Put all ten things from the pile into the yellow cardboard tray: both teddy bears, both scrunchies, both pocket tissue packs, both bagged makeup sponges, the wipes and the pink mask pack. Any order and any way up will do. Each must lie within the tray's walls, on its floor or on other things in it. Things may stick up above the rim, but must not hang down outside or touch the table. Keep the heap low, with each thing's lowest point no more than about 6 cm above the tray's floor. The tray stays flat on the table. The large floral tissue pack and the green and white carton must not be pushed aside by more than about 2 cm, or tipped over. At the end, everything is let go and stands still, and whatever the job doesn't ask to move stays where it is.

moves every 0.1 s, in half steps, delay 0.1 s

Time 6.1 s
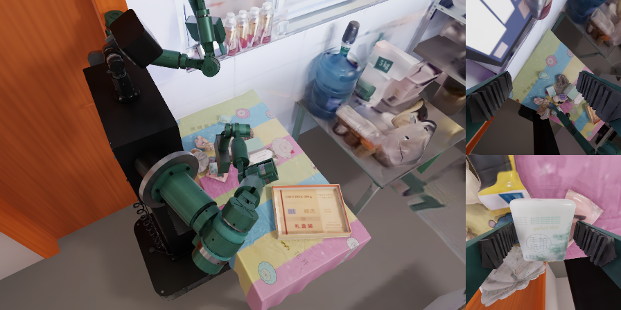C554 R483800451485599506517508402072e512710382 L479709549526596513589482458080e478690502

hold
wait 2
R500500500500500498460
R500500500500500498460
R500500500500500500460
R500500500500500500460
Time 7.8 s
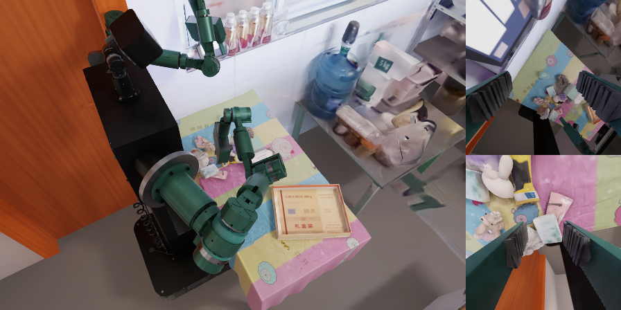C554 R483776452485599506517509402032e519707382 L479709549526596513589482458080e478690502

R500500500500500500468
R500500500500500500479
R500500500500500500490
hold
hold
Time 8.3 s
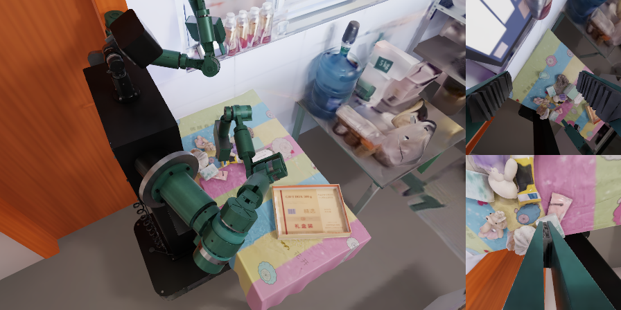C554 R483776451485599506517509402000e519707382 L479709549526596513589482458080e478690502

R494506496502492496540
R489512491504484494540
R487512491504482494540
R488510493502484496540
R490510493502486496538
R490508495504486496526
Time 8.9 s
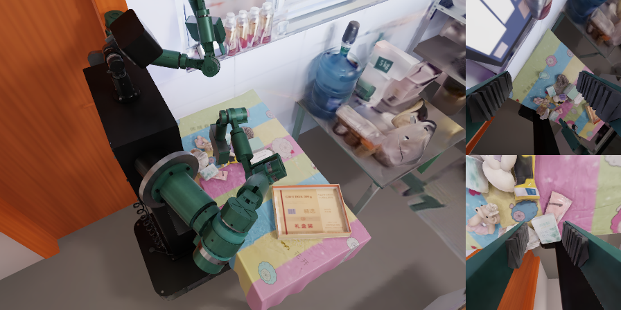C554 R481780449489599507531510405053e519708381 L479709549526596513589482458080e478690502

R490508495504488496515
R492506495502490496500
R494506496502490496500e506494502
R494506496502490496500e508494503
R496504498502494498500
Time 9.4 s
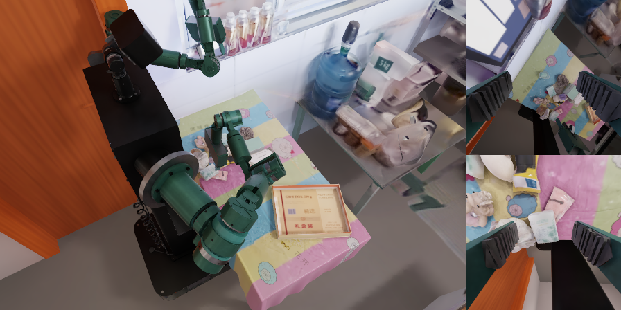C554 R479782447492599508540511409068e519709381 L479709549526596513589482458080e478690502

R496504498500494498500
R496504498500494498500
R496504496502494498500
R496504498502494498500
R498504498500494498500
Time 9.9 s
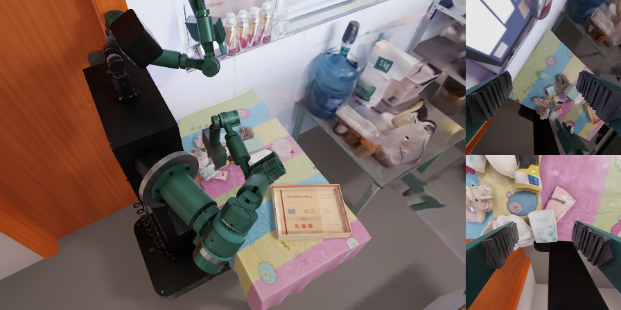C554 R477782447493599509545512412068e519709381 L479709549526596513589482458080e478690502

R498502498
R496502498502496498500
R496504498502494498500
R496504498
R498502500502496498500
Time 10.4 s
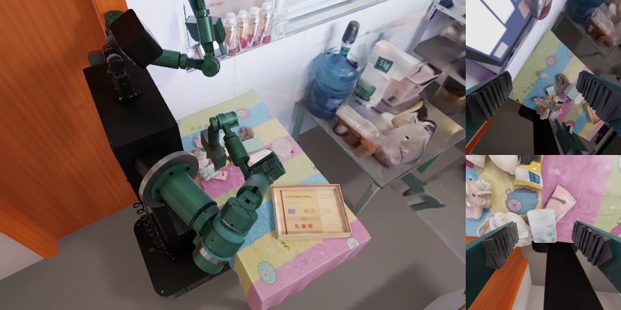C554 R477783446494599510549511414068e519709380 L479709549526596513589482458080e478690502

R498502498
R496502498500496498500
R496502498500494498500
R498502500502494498500
R498502500
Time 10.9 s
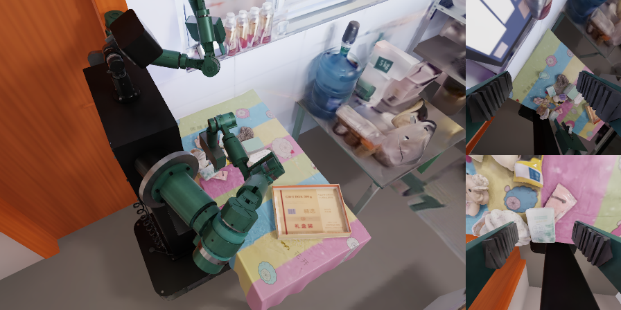C554 R476784446495599510553511416068e518709380 L479709549526596513589482458080e478690502

hold
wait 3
R502508502500496498500
R502516504502494496500
R502518504502494496500
R502518504502494496500
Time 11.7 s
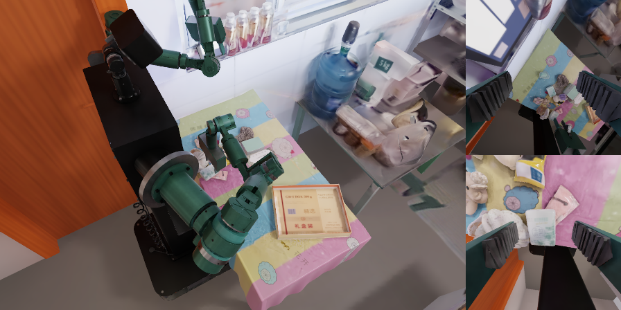C554 R477787447497599512556511418068e518710380 L479709549526596513589482458080e478690502

R504518504502494496500
R502514504
R500516502
R500518502
R500518502
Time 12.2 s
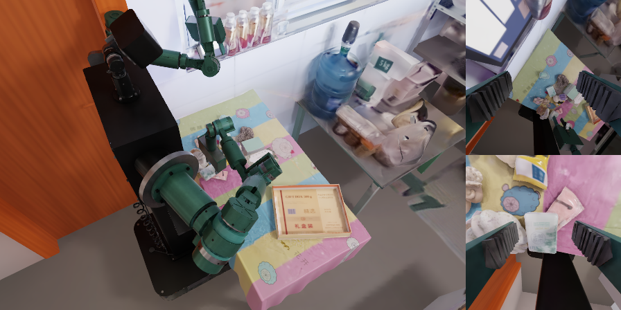C554 R477791448498599513558511420068e516711380 L479709549526596513589482458080e478690502

R500516502
R500514502
R500512502
R498510502
R498510500
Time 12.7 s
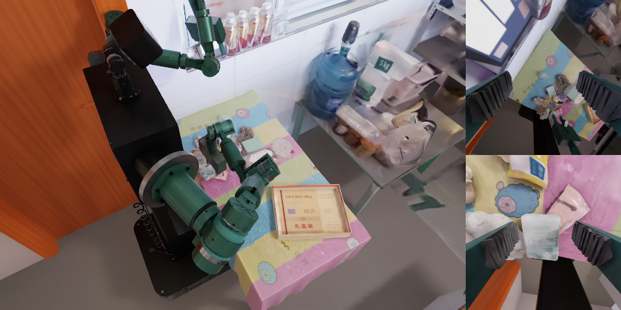C554 R477795448498599513558511420068e515711380 L479709549526596513589482458080e478690502

R500510500
R502508502
R500508502
R500508500
R500506500
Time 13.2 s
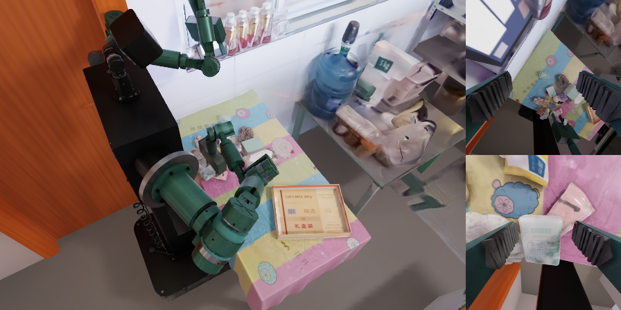C554 R477797448498599513558511420068e514712380 L479709549526596513589482458080e478690502

R500506502
R500506500
R498504500
R500504500
R500506500
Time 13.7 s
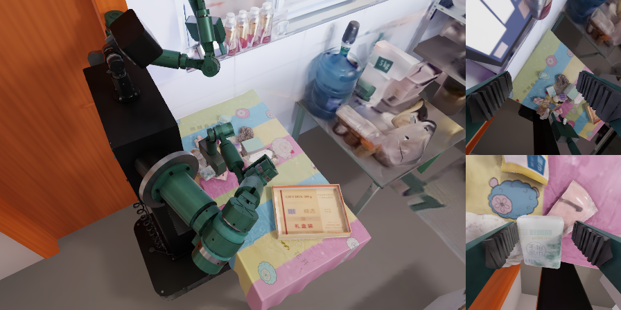C554 R477798448498599513559511420068e513712380 L479709549526596513589482458080e478690502

R500506500e490508495
R500504502e490508495
R500506500
R500504500
R500504500
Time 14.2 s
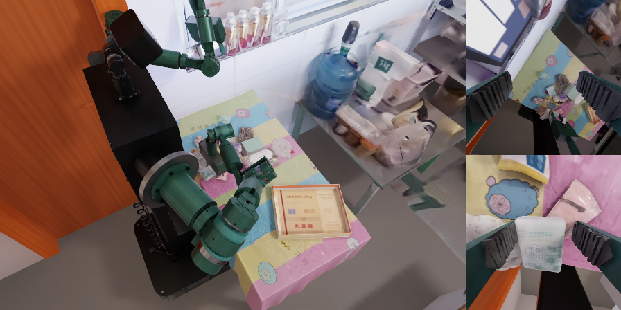C554 R477800448498599513559511420068e512713379 L479709549526596513589482458080e478690502

R500504502
R500504500
hold
hold
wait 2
R500500500500498498460
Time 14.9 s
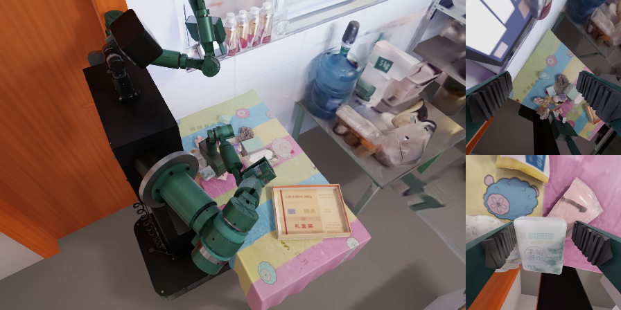C554 R477800449498599512559511420068e512713379 L479709549526596513589482458080e478690502

R500500500500498498460
R498500500500500500460
R500500500500500500460
R500500500500500500460
R500500500500500500460
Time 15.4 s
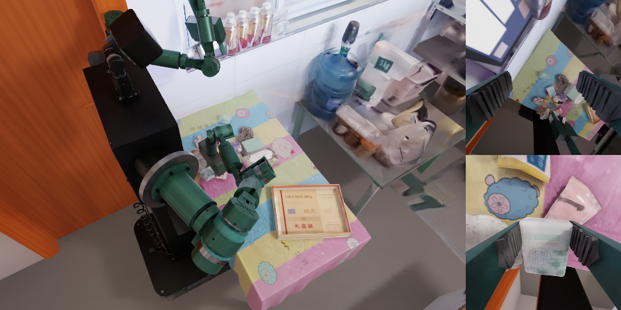C554 R477800449499599513559511420053e512713379 L479709549526596513589482458080e478690502

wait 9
R510478499
R522456498
R536430495
R549414493
R561416490
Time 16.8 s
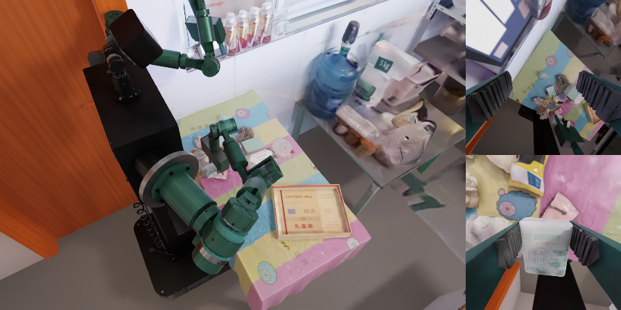C554 R481789448498599512560511420053e519711378 L479709549526596513589482458080e478690502

R569422485
R575428483
R577430483
R547460489
R516490497
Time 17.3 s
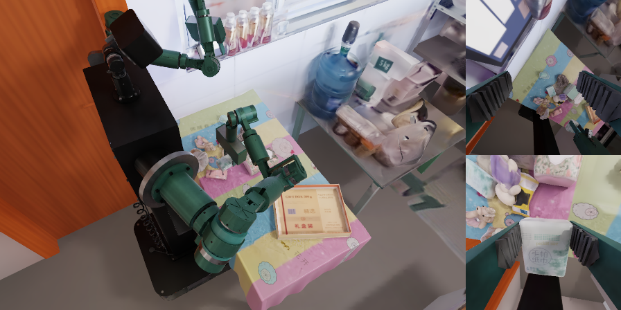C554 R501769444499599513559511420053e534705376 L479709549526596513589482458080e478690502

hold
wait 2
R504500502502504500490e500504498
R518500505502520504490e503510490
R537504509501540508490e505520482
R562508508501556510490e508528472
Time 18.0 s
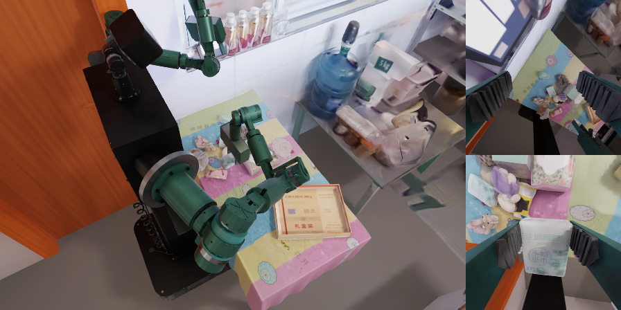C554 R503769445498599515546514412053e536707373 L479709549526596513589482458080e478690502

R584514504501572514490e509536463
R607522493501584514490e511542455
R626530479499594514490e510544449
R641538462497600512490e510542445
R653544441495604510490e508542442
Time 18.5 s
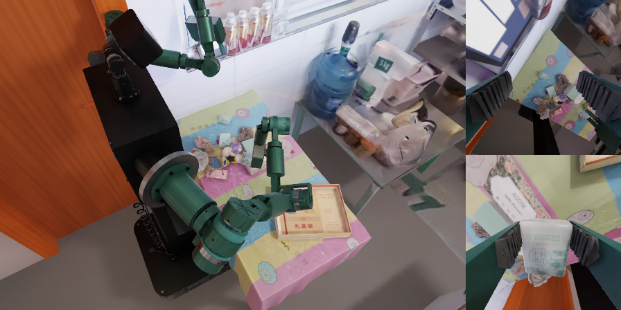C554 R533775442498599517466516407053e538717362 L479709549526596513589482458080e478690502

R654548419493602508490e508540440
R647550402492598505490e508534442
R636548393492592503490e506530446
R618542392492580501490e503524450
R595534400492566499490e505518458
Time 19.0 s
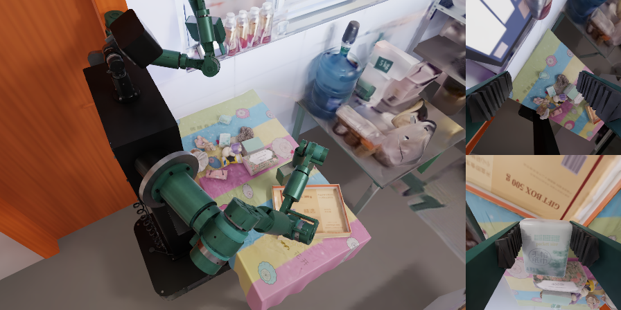C554 R570787417506599509406509467053e540725348 L479709549526596513589482458080e478690502

R568524421492550499490e502512470
R540514451496528500490e501508482
R515504481498510500490e501504492
R502502496
hold
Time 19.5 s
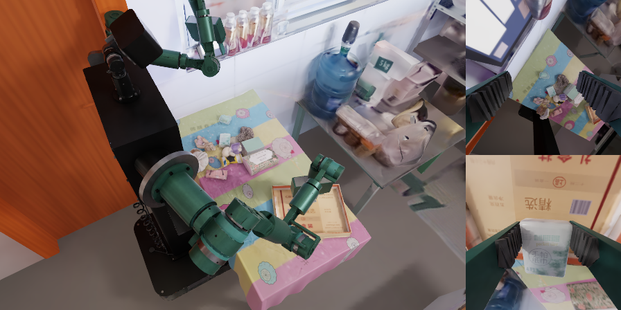C554 R579790405508600503401508490053e541727343 L479709549526596513589482458080e478690502

hold
hold
R500516500e496504498
R500550500e488510495
R500556500e486510495
R498530498e492506495
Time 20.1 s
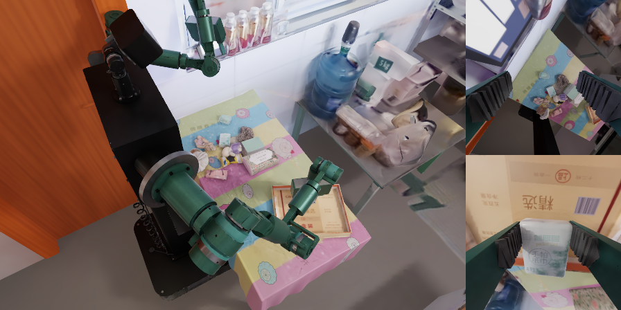C554 R579798405508600503401508491053e540728343 L479709549526596513589482458080e478690502

R498508500
hold
hold
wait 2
R500500500500500500516
R500500500500500500516
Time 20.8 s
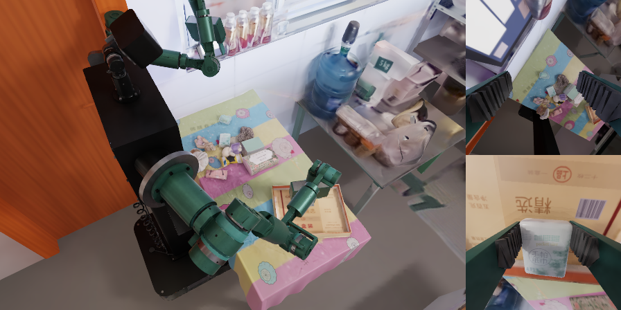C554 R579799405508600503401508490054e539729343 L479709549526596513589482458080e478690502

R500500500500500498513
hold
hold
hold
hold
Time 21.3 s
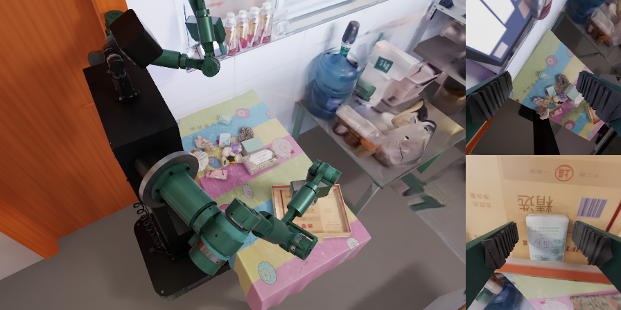C554 R580798406509600504401509490068e539728343 L479709549526596513589482458080e478690502

R498474498
R496450498
R488436501
R482428503
R465434510
R451444517
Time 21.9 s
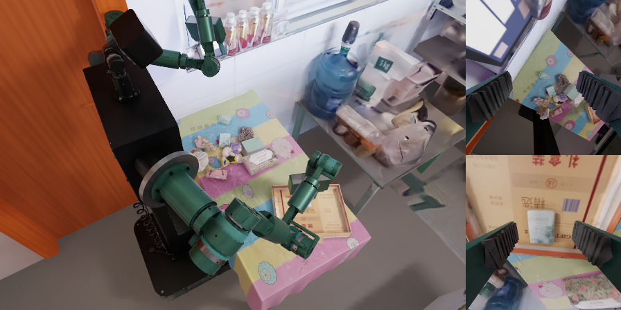C554 R576784406509600503401509490068e540728344 L479709549526596513589482458080e478690502

R444448520
R444448520
R467468512
R492492503
hold
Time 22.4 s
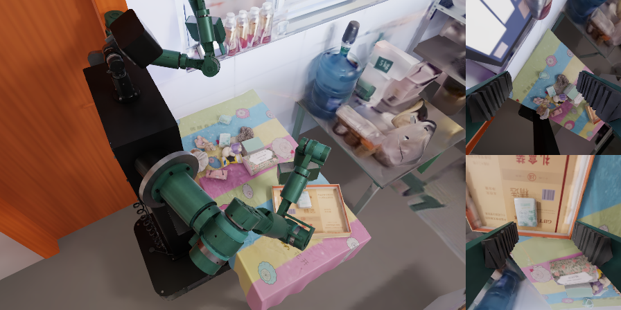C554 R564773410509600504401509490068e537727349 L479709549526596513589482458080e478690502

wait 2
R487504511502492502500e498500504
R449514543502474506500e489496519
R400526577501450512500e475490540
R355532602503428514500e464486558
R320534610505416514500e455480567
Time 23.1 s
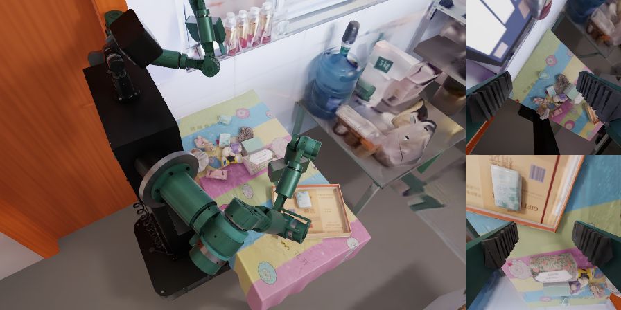C554 R546779424500600506410502457068e533725356 L479709549526596513589482458080e478690502

R299534600503410514500e451472573
R296530584505408512500e447466574
R311524563506412506500e447464568
R337522541506420502500e450464561
R370518527504434500500e456466549
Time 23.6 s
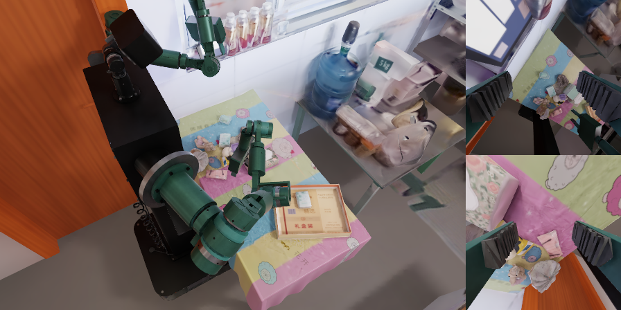C554 R496787444486599503471499404068e521718372 L479709549526596513589482458080e478690502

R409516516502452498500e465472538
R449508508502472498500e481484521
R480502503502490500500e494496506
hold
hold
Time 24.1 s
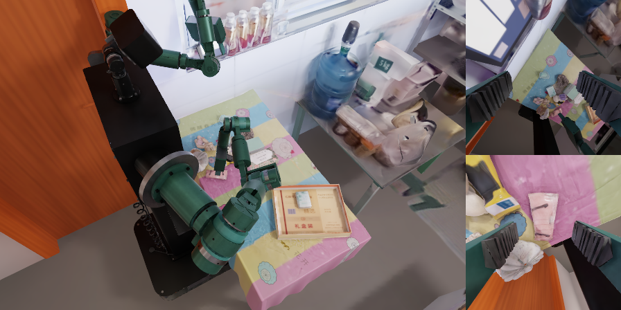C554 R483789446487599501493500400068e515713378 L479709549526596513589482458080e478690502

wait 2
R498508500500500500492
R496516498500500498492
R496518496
R496518498500500498500
R496518498
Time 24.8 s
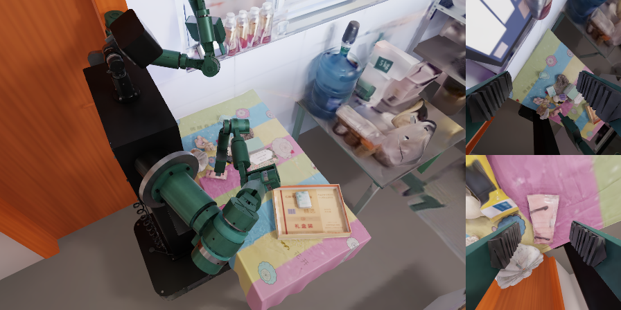C554 R483792445488599502494501400061e514714378 L479709549526596513589482458080e478690502

R496512498
R498512500498500498500e502492506
R498514500e499492508
R498514502
R498514500
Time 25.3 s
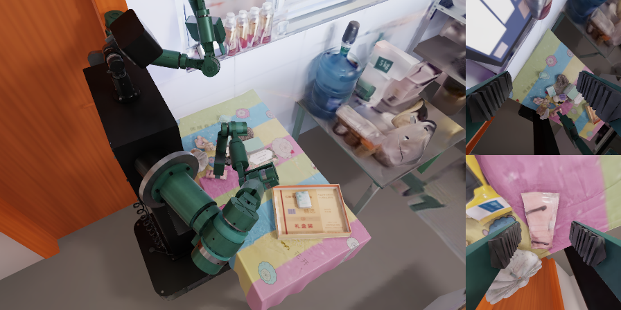C554 R483797445489599501493500400061e513714379 L479709549526596513589482458080e478690502

R498514500
R498512500
R498508500
R498508500
R498510500
